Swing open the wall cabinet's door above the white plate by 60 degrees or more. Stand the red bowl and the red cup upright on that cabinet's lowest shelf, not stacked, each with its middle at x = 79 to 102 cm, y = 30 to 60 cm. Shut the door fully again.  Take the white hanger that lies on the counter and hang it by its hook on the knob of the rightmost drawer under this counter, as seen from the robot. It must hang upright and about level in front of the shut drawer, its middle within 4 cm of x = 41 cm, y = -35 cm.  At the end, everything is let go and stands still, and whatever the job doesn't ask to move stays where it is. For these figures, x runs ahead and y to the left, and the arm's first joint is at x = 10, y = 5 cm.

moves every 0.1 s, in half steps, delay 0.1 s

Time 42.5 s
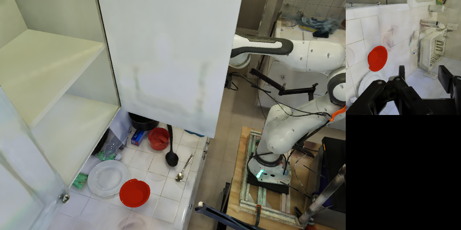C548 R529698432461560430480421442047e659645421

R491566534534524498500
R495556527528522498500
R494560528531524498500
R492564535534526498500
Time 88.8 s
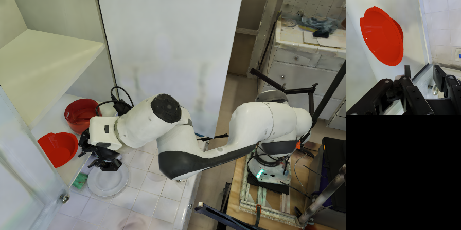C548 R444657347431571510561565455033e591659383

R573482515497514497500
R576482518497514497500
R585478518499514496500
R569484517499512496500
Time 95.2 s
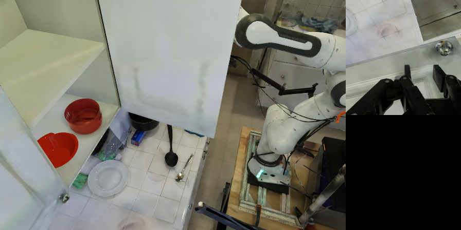C548 R527664408475584452579489440032e655644421

R435560521486502503500
R430560514486500503500
R440550510489502503500
R453536498493502501500
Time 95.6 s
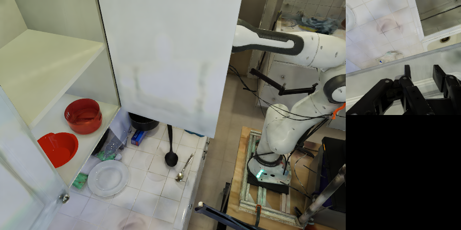C548 R517673410476580445580484442032e649641423

R465522484497504503500
R475510474499506504500
R479506473500508506500
R481506469500510506500
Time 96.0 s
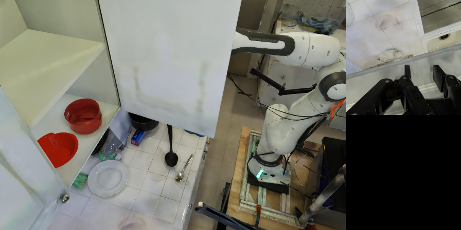C548 R513675407476579444581484443032e646640424

R478508466499512504500
R473510451498514507500
R467510443497518508500
R459510431497520511500
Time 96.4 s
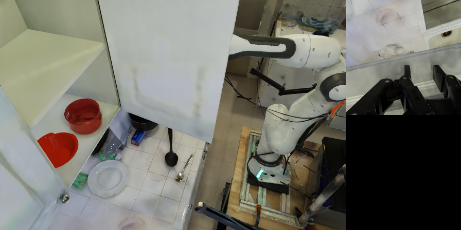C548 R510674400473578444581487442032e646640423

R455510424497522511500
R464512443497518508500
R459512446497520508500
R449510450497522511500
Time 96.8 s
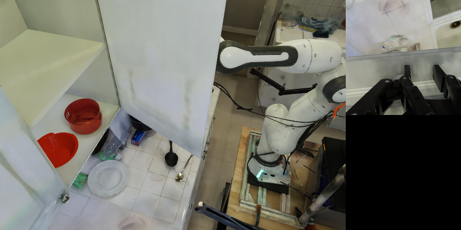C548 R505674390466576444578490439032e646640422

R440510447496522513500
R430510442495522515500
R420510441495522515500
R419510442494522514500
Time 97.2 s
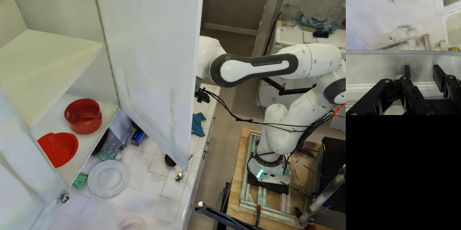C548 R495674381455572447574496432032e643640420

R415510446494520514500
R409506452494520514500
R406502457494520514500
R399500461494520514500
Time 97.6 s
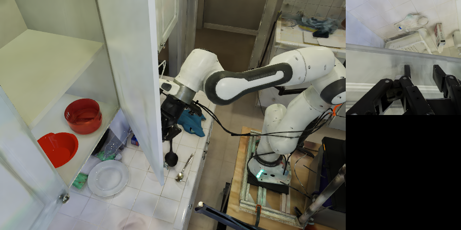C548 R486675373447568449569500428032e638639419

R395498466494520514500
R393498470494520514500
R387498478494520514500
R384498487495520515500
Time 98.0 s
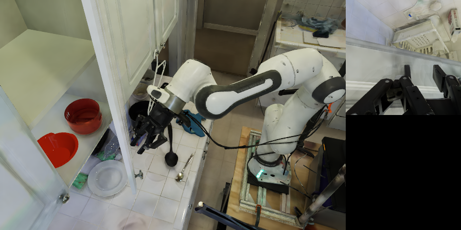C548 R472675367438562452563502422032e626638419

R384498492498518516500
R390496498497518514500
R400496502498516513500
R414496506497514511500
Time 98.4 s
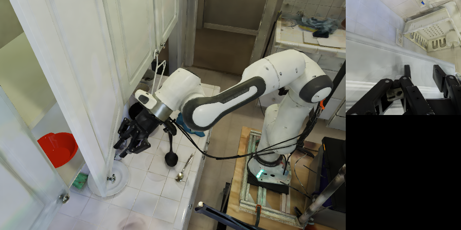C548 R458676365431557456557505418032e615638420

R439494506497510508500
R449494508498510507500
R456492509500508506500
R462492509500508506500
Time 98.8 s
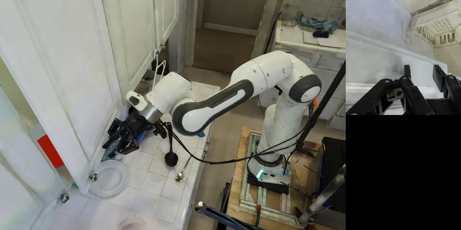C548 R450676366428555457554506416032e608639420

R463494508500508506500
R466496508500508506500
R466496508500508506500
R473496507500506506500
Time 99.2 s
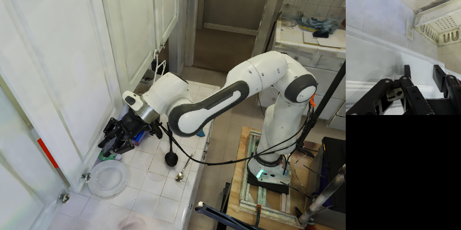C548 R447675366427554458553506415032e605640421

R476496507500506506500
R476496507500506506500
R480496505500506506500
R481498507501506504500
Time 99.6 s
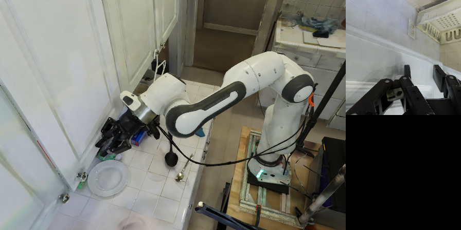C548 R445675366426553458552506415032e603640421

R486498505501504504500
R487498504
R490496504
R490496504
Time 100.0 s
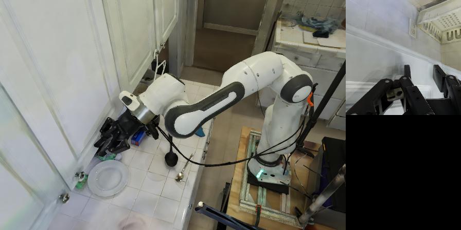C548 R444675366425552459552507415032e602641421

R493498504
R493498504
R493500507
R493500507
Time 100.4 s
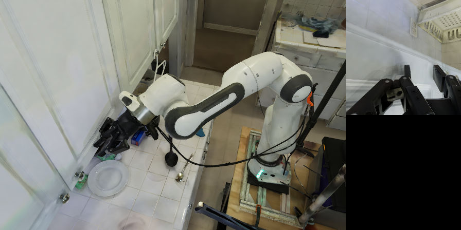C548 R444675366425552459552507415032e602641421

R493500507
R523490503
R551480501
R575474497
R579480499
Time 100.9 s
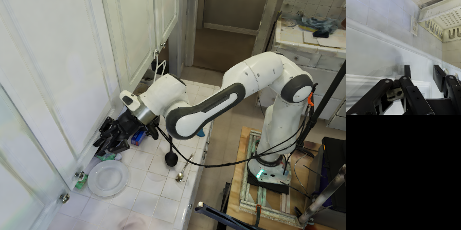C548 R445672366424551459551508414032e604640421

R588484499
R585492501
R582496501
R576500501
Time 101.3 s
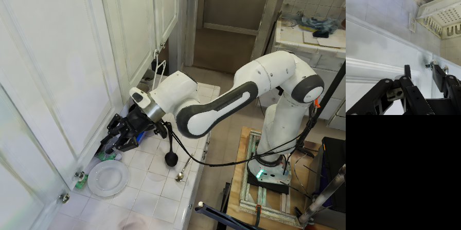C548 R453668365423549460550509414032e612639419

R565504501500500494500
R559506501499500493500
R555508500499500493500
R554508498499500493500
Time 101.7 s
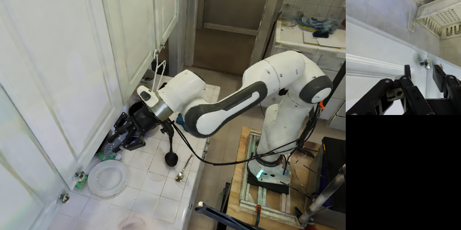C548 R457667365423550461550510414032e617638419

R552506497499498493500
R550506497499498493500
R548506498497498494500
R544506499
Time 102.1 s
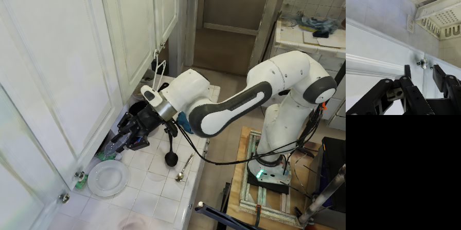C548 R460666364423550461550509414032e620638418

R541508499
R537508501
R532510502
R530510502
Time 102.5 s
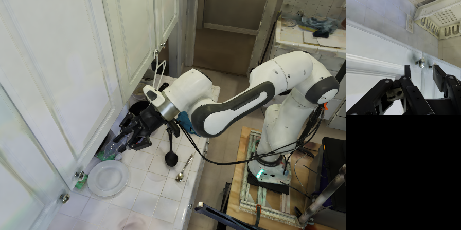C548 R462666364423550461550509414032e622638418

R528510500
R527506502
R520504503
R511502503
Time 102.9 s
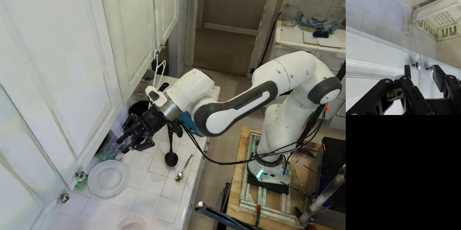C548 R465667364424551460550507414032e624638418

R503502503
hold
R494502500
R494500497
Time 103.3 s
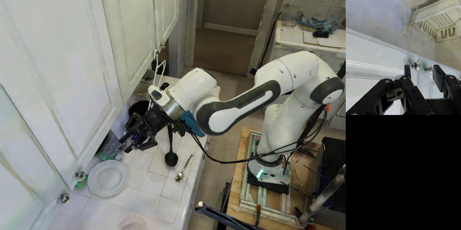C548 R466667365424551460550507414032e625638418

R494500497
R494500497
R494500497
R494500497
R494498497
R494498497
R494496497
R496494496
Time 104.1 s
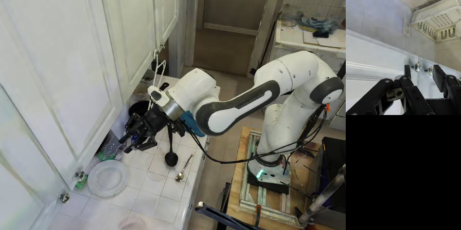C548 R466668365424552460551507414032e625638418

R497494497
R497496497
hold
hold
hold
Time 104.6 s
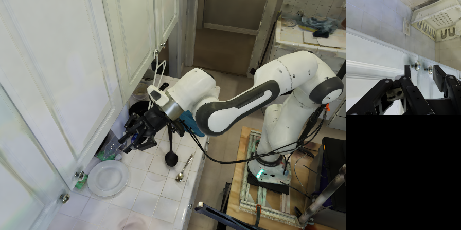C548 R465667364424551460551507414032e625638418

hold
hold
hold
hold
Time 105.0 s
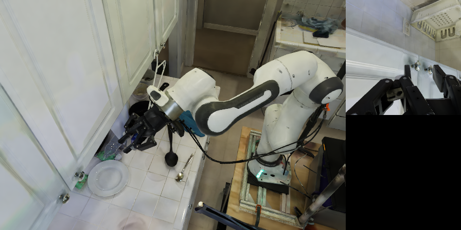C548 R465667364424551460551507414032e625638418

hold
hold
hold
hold
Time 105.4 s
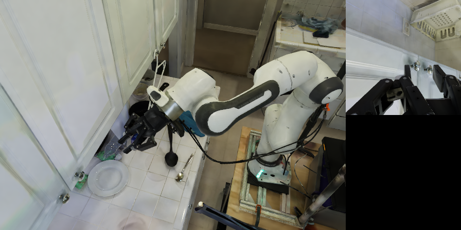C548 R466667364424551459551507414032e625638418

hold
hold
hold
hold
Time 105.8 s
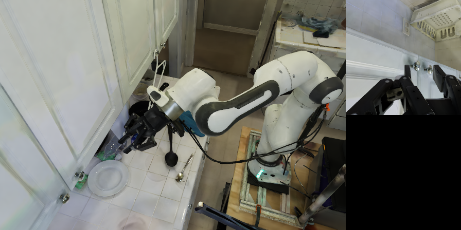C548 R466667364424551459551507414032e625638418

done
